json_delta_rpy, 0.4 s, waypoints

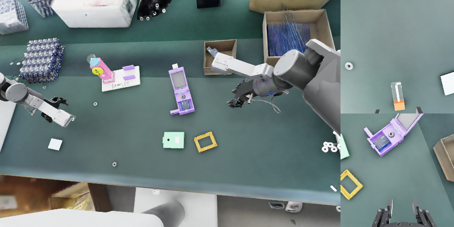R 430 -280 113, 18 38 -91, 91 -42 0, 37. L 401 403 62, 9 15 -99, -89 46 -1, 70. Camera 152 -204 737, 33 19 -92, 6 -98 -18

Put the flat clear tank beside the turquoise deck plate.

{"right": {"grip": 0.53}, "left": {"position": {"x": 7.4, "y": 21.8, "z": 1.6}, "rotation": {"roll": 0.4, "pitch": 0.5, "yaw": 7.9}, "grip": 1.00}}
